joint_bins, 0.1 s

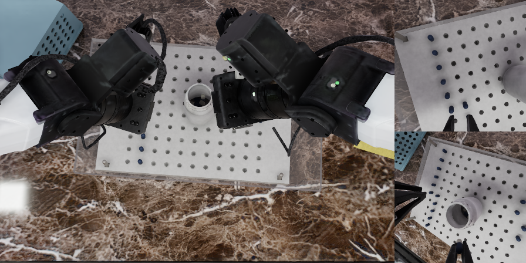R joints 58 101 82 -40 -3 42, 253 -28 149, 25 46 -85, 28 -88 -39, 5. L joints -51 101 72 -39 -8 -32, 271 97 88, 33 -21 -92, -32 -94 10, 14. Camera 0 -4 875, 27 1 -96, 0 -100 -1

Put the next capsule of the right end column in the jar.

126 134 132 127 126 127 3 128 129 128 128 128 128 35
